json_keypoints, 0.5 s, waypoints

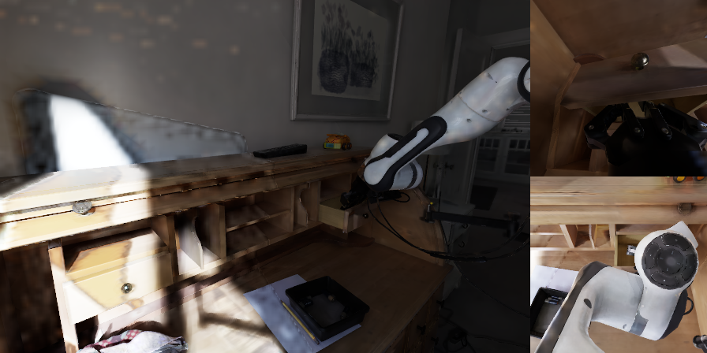R 712 -195 201, 54 -11 -84, 21 98 0, 26. Camera 179 679 539, 75 -63 -21, -65 -76 0
{"arm": {"points": [647.7, -181.1, 301.8, 707.2, -217.1, 201.3, 716.9, -172.1, 201.5]}}

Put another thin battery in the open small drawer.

{"arm": {"points": [618.3, -175.7, 357.9, 677.3, -211.4, 257.0, 687.0, -166.2, 257.3]}}
